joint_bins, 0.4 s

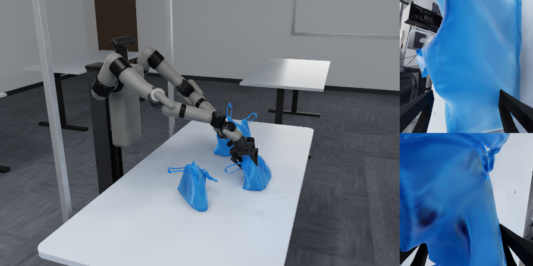R joints -52 -2 -26 -34 -48 19 -53, 681 -136 105, 40 0 -91, 91 -13 40, 69. L joints -46 5 -56 -45 -10 3 -8, 658 -12 86, 71 -44 -55, -66 -17 -73, 68. Camera 1002 -1654 820, -32 88 -34, 94 34 0

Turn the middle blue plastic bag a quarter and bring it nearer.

128 129 126 128 129 128 128 140 128 127 129 129 127 128 127 165
